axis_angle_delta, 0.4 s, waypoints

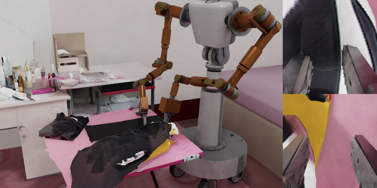R 541 -75 78, 30 57 -77, -36 -68 -64, 25. L 469 48 111, 35 7 -93, -92 -15 -36, 15. Base. Camera 1577 1389 929, -53 -77 -34, -82 57 0

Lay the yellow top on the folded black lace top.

right position: 1.7 4.3 -3.4; rotation: -0.14 -0.47 -0.87 0.4; gripper: 2.4
left position: -0.3 4.2 2.1; rotation: -0.14 0.71 -0.69 5.5; gripper: 0.0
base: 0.0 0.0 0.0
